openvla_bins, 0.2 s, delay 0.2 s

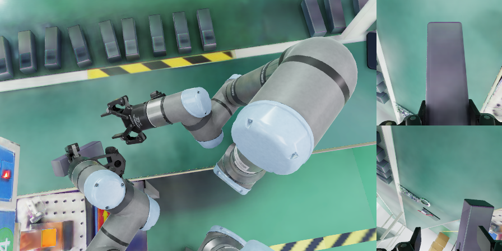R -235 1 907, -86 20 48, 37 88 29, 71. L -337 107 885, -55 -9 83, 20 95 23, 50. Camera 1045, 0 -28 -96

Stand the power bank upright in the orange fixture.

128 128 128 128 128 128 204 110 162 122 94 103 130 30
